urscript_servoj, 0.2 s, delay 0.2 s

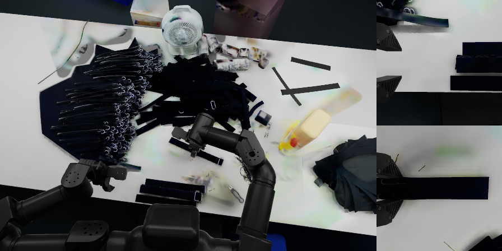R joints -96 -18 114 -83 -90 65 8, 459 -80 13, 0 0 -100, 93 -38 0, 35. L joints -47 96 -57 -151 5 52 -72, 256 315 111, 0 -1 -100, -100 9 0, 42. Camera 79 -48 1267, 39 1 -92, 5 -100 1
servoj([-1.6820, -0.3220, 1.9847, -1.4441, -1.5626, 1.1411, 0.1392]) # right
rq_move(172) # right
servoj([-0.8217, 1.6829, -0.9976, -2.6354, 0.0844, 0.9030, -1.2618]) # left
rq_move(155) # left

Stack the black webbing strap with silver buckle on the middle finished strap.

servoj([-1.7328, -0.3361, 1.9587, -1.4784, -1.6023, 1.1869, 0.1325]) # right
rq_move(255) # right
rq_move(156) # left
